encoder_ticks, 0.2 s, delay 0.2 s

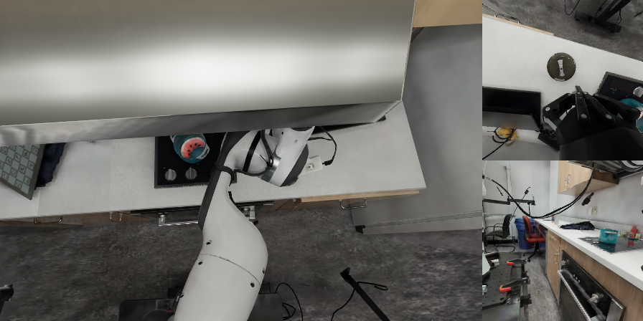R joints -16 31 -11 -84 8 117 -44, 650 -288 125, 4 2 -100, -27 96 0, 0. Camera 412 -162 953, 27 -2 -96, -5 -100 0
1868,2400,1923,1089,2142,3374,1550,0

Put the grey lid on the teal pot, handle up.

1853,2431,1918,1081,2141,3399,1489,43
